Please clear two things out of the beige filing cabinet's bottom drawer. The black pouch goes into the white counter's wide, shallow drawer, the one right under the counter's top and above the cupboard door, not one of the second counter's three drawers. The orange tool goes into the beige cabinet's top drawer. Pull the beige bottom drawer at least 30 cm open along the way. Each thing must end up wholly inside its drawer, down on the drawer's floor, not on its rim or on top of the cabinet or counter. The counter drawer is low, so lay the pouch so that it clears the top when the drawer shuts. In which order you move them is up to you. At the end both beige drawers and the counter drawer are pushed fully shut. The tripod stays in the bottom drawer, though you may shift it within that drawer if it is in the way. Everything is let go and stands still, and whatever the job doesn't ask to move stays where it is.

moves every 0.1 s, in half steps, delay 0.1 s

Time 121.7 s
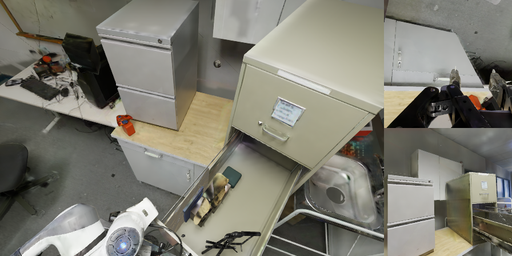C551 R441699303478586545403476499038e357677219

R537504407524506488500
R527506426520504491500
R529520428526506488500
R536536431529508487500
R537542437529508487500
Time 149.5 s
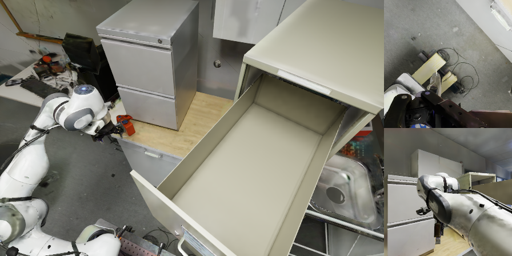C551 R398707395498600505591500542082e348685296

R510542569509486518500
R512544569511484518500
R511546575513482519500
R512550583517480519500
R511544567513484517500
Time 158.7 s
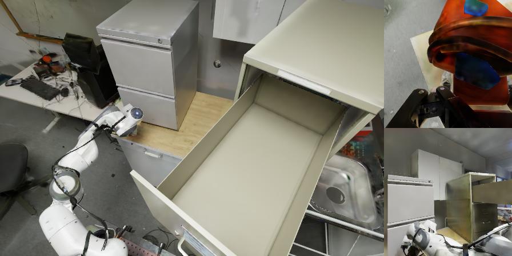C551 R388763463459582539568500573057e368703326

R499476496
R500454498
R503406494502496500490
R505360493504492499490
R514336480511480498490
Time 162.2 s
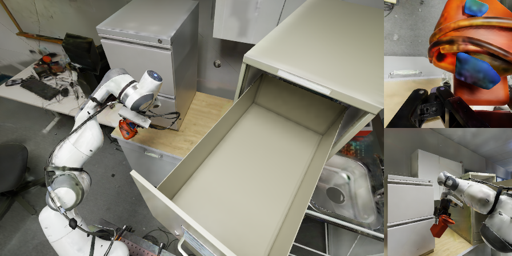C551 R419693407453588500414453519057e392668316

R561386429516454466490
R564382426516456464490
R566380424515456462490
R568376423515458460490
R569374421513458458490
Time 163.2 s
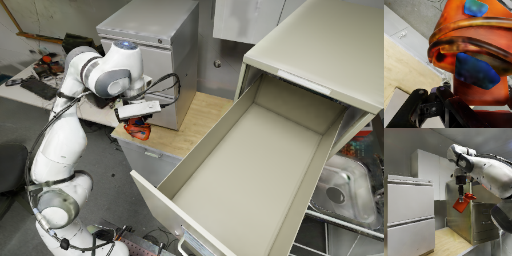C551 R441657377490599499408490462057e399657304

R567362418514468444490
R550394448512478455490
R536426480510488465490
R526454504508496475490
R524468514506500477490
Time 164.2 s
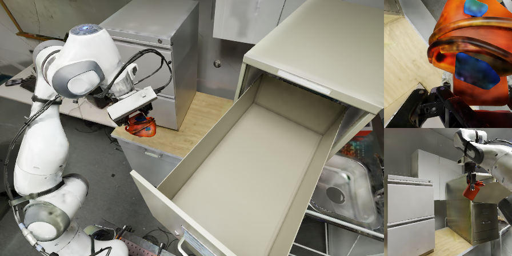C551 R450638364514599507417515447057e399654298

R506496501
R506500501
R506502499
R504502499
hold
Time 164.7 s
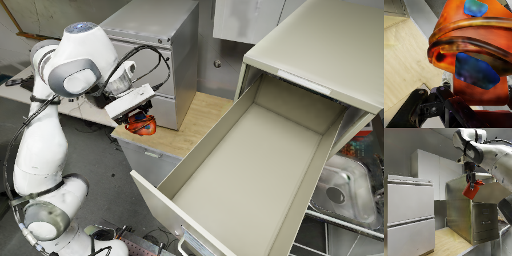C551 R451637365516598507417518447057e399654298

hold
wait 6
R518474481504492490490
R539444460505484481490
R557420443507478471490
R563408432508474467490
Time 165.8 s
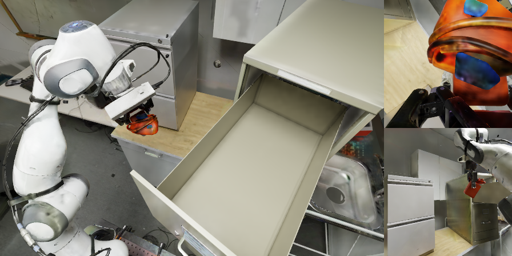C551 R454633362522597509419523446057e398653297

R565404430506474465490
R565406430506472465490
R571412429500474464490
R577418430496478463490
R583426429490484462490
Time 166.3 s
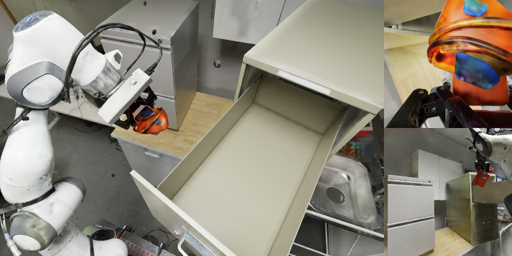C551 R467615348543589516435543437057e396651292

R588432428486488461490
R585444434482492462490
R580452437480496464490e466506496
R568464447479500468490e461508501
R565470451479502468490
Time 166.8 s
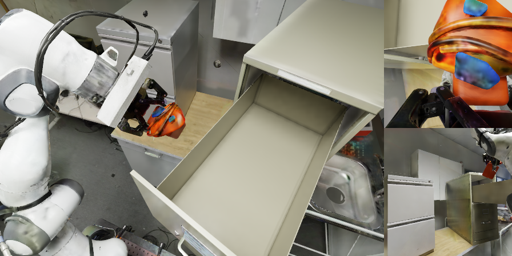C551 R481601334562577512450552431057e395651290

R568472449477502470490
R565476451479504470490
R570492445476508475490
R573504440475514479490
R571512441476516484490
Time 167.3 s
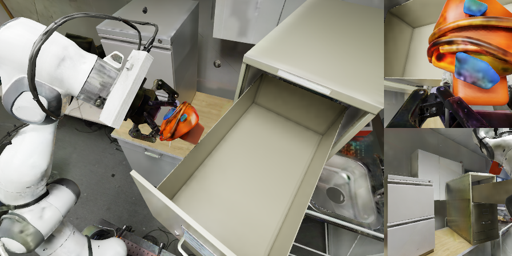C551 R492595325575566503457552426057e390652292

R573530440475522490490
R573542440476526496490e497516530
R566548447478528500490e503514529
R567558453477530504490
R566562457479532506490
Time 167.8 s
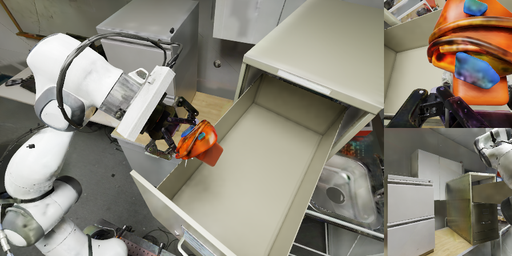C551 R503600313576564485448544427057e389655296

R563560462481532505490
R561564462483534507490
R560566460484534509490
R556562461484532511490
R552568460485532516490
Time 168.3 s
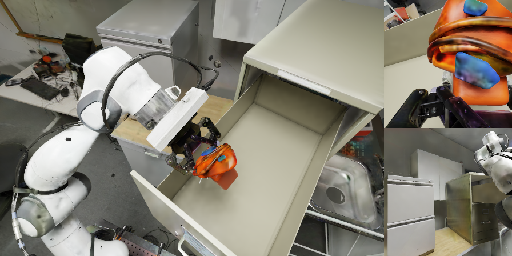C551 R514611305567566467433534434057e395656301

R548572460488534522490
R540568466490530523490e566494503
R538568470495528530490e588486487
R535568476500524535490
R530572481507520540490
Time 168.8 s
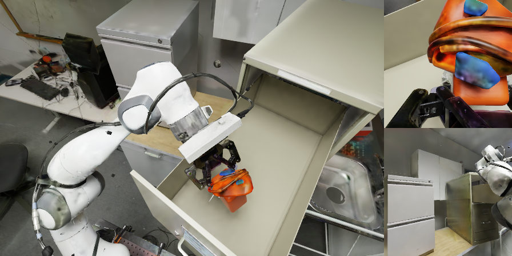C551 R522627298549573451418519447057e405657304

R525568482511516541490
R515548486511512532490
R503538494509508520490
R495530505506504511490
R487530514505500507490
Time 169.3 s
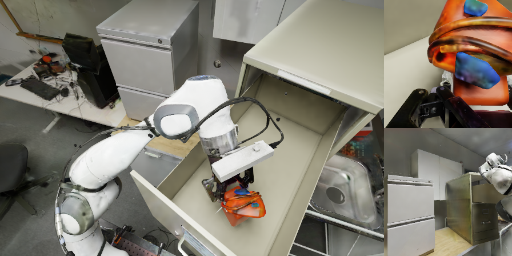C551 R528640293527583451410504456057e421656301

R487536518505500507490
R489540516505500507490
R492536511503500507490
R495530507
R497526506
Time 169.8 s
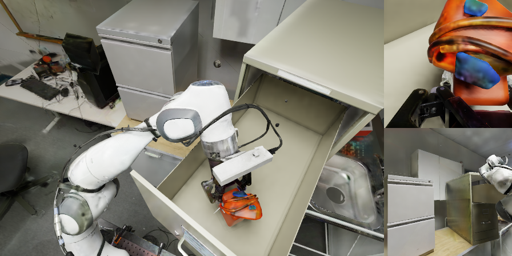C551 R527645294524585452410501457057e419656301

R499524508502500502490e483492491
R501524508e483492491
R501518508
R503512509
R501506506
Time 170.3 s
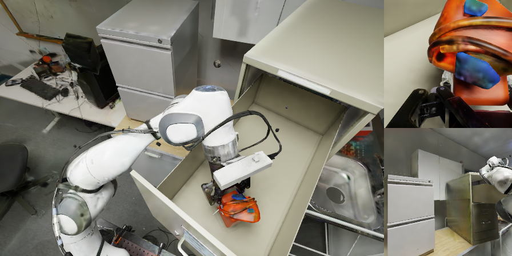C551 R527649294522586453409500458057e418655301

R501502506
R501502506
R501502506
R501502506
R501502504
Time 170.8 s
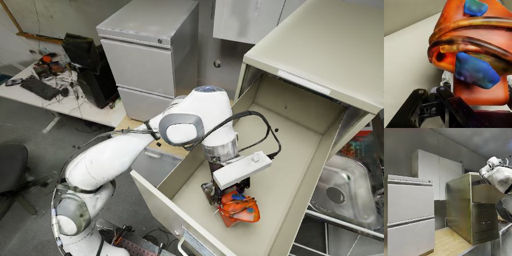C551 R527649294522586453410500457057e417655301

hold
hold
hold
hold
hold
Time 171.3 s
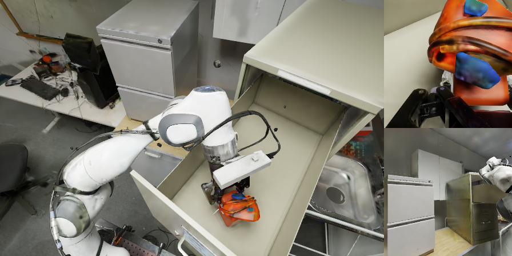C551 R527650295522586453410500457057e416654300

hold
hold
R500498500500500500525
R500498500500500500525
R500498500500500500525
R496504501502500502518
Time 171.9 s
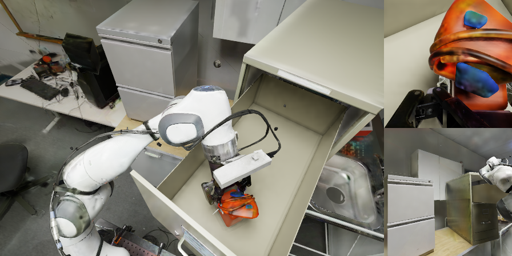C551 R527649294524585453410501456068e416654300

R496510501501502504510
R496512499
R496512499
R495512503
R493512505
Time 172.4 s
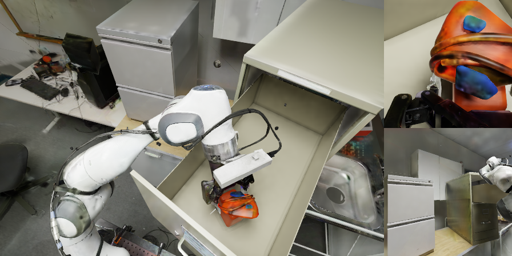C551 R528648294524585452410501457082e417654300

R493510505
R493506505
R495504503
hold
R484470534511492498500
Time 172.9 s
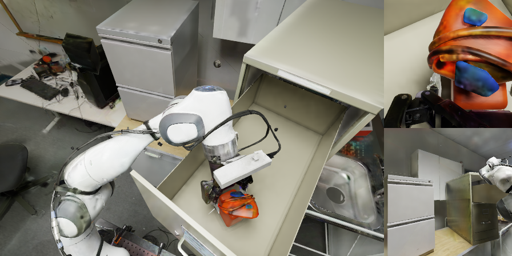C551 R527650295522585453410500457082e417654300

R468440566519486493500
R441404571514472492500
R420380561506460491500
R407372547498454487500
R400370535495452485500
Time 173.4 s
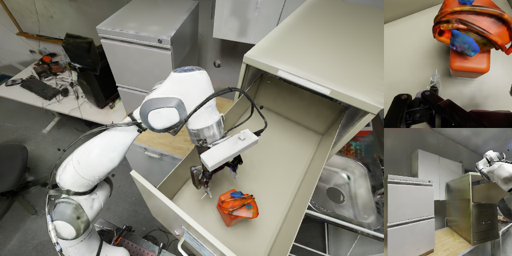C551 R519638305531586460416505446082e415653298

R400372527489458480500
R401374521486462475500
R404374518485468471500
R404374516482472466500e432498482
R408370516481476460500
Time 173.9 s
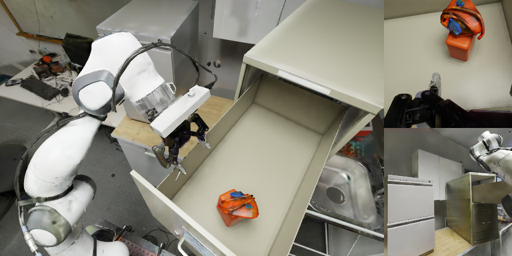C551 R500615313552579468433513426082e404651294

R412368517481478456500
R414366517484480454500
R414364515484482453500
R444400504486488465500
R473436493490494478500
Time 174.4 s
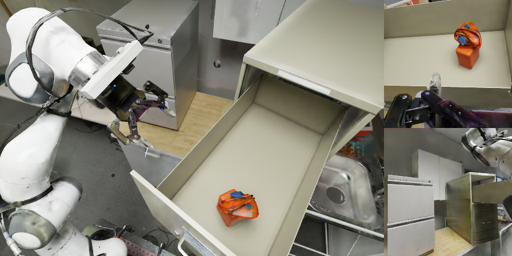C551 R481594319574561471449522417082e394652293

R499464484492500488500
R512476478493500493500
R514478478495500493500
R514478480495500493500
R511484484
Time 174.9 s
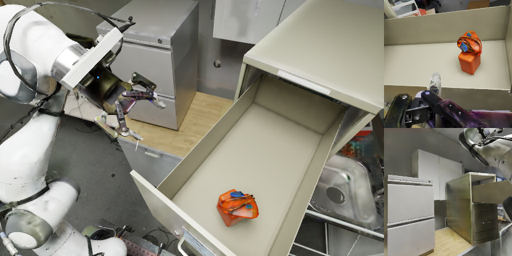C551 R479589319578556471452523415082e391653293

R506492491
hold
hold
R497502504
R497502504
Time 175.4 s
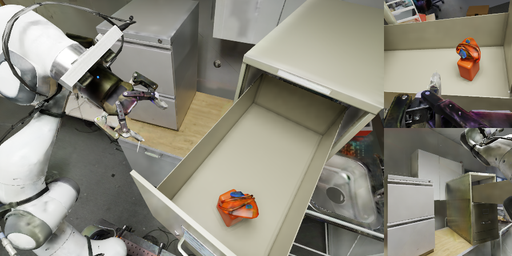C551 R480587318578554470452522415082e391653293

hold
hold
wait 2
R481512478501500504500
R463522457503500507500
R444530439502498511500
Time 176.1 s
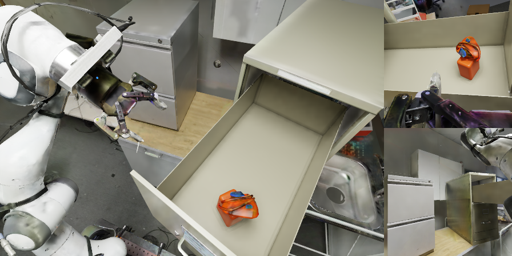C551 R479588317578555470452522415082e389653292

R448528450501498508500
R446536450501498508500
R447544446500500510500
R442548437500498510500
R452542451501498508500
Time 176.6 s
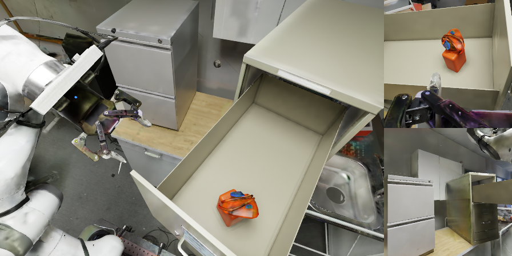C551 R470591306575560473452522415082e378654286

R452546449505496509500
R452550447507494509500
R452556439508492510500e422534456
R459548454509492508500e436530462
R466552453513490504500
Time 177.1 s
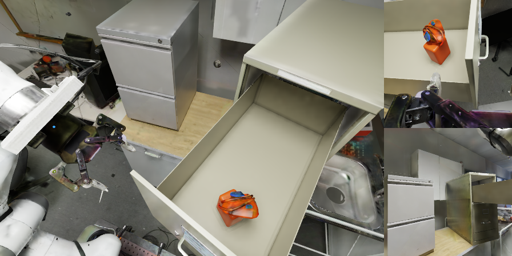C551 R462598294572565476452522415082e367658280

R470556450516488503500
R472562440520486503500
R475554457516488503500
R485558459522484500500
R497562461529482497500
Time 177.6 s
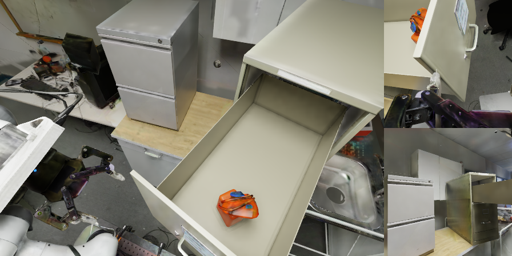C551 R458606282571569487456529415082e357663270

R502560464529482495500e440552447
R512564464536480494500e440556437
R522568469542476491500
R531572471548474490500
R538574470551476489500
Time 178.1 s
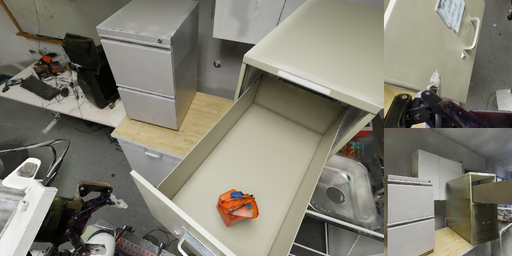C551 R462616271573568508466547419082e349670260

R546570490549476488500
R555564510547478488500
R543546522534482490500
R537528541522488492500e488520476
R533510556511492494500e498504489
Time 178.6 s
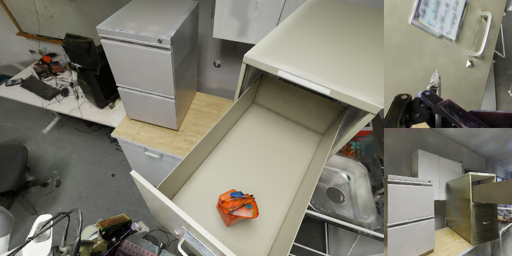C551 R474628267573559535477569431082e344677249

R527496564507496495500
R525490565505498497500
R527488564
R532486562
R541486570
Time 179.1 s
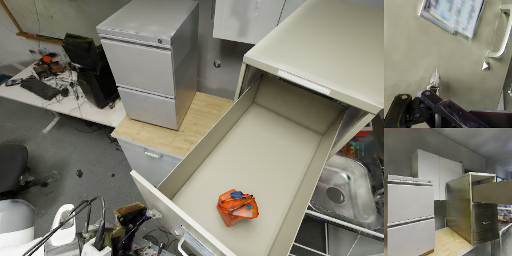C551 R480630275574556538481571432082e345676247

R552486584506500499500
R567486603509498497500e534454512
R579486617511496496500e541450509
R574486612511496496500
R575486615513494496500
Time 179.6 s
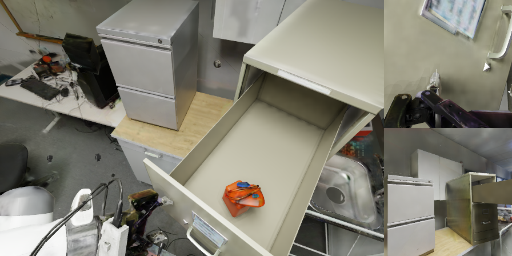C551 R487630284575554538482571432082e347673248

R576486613513492494500
R577486615513492494500
R560486596513494496500
R562486598513494496500
R564486600513494496500
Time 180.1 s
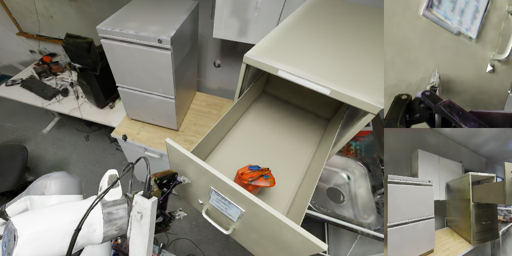C551 R497630297576550542487574434082e352668249

R570486608513494494500e560448504
R560486596513494496500e554454503
R563486602513494494500
R567486605513494494500
R572486612513494494500
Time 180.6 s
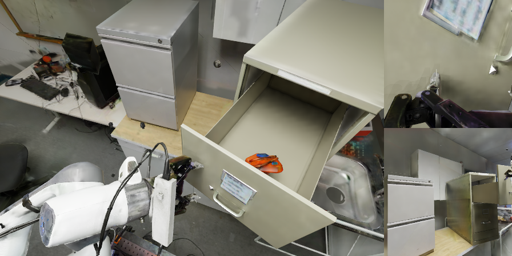C551 R506630308577545545492577437082e358662249

R560486598513494496500
R564486600513492496500
R567486605513492496500
R572486612513492496500
R562486600511492498500
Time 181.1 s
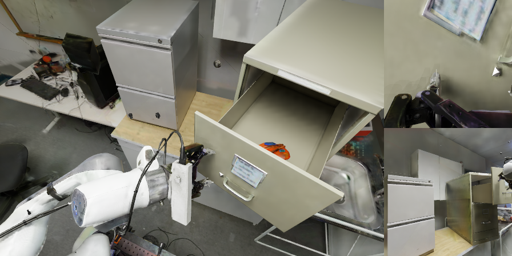C551 R515630320579539548497580440082e366657250

R565486605511492498500e588452521
R568486609511490498500e596452523
R573486614513490498500
R563486602511492498500
R567486605511492498500
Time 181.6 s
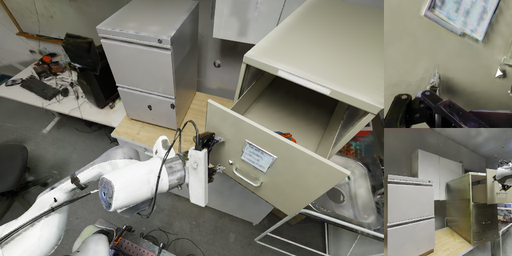C551 R525630331579534552502582443082e376651252

R568486609511492498500
R573486614511492496500
R561486602511492498500
R565486607511492498500
R568486609511492498500
